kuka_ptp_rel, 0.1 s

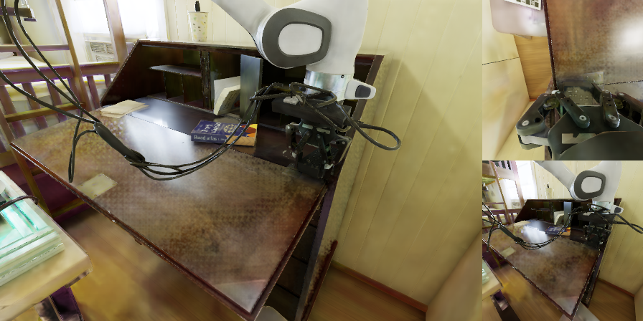R joints -40 52 -12 -74 12 125 -49, 489 -563 11, 0 0 -100, 10 99 0, 58. Camera 2 -688 289, 73 48 -48, 56 -83 2

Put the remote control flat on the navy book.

PTP_REL {A1 1.50, A2 -2.56, A3 -0.39, A4 -3.06, A5 -0.22, A6 0.61, A7 3.12}
GRIP(17.3)
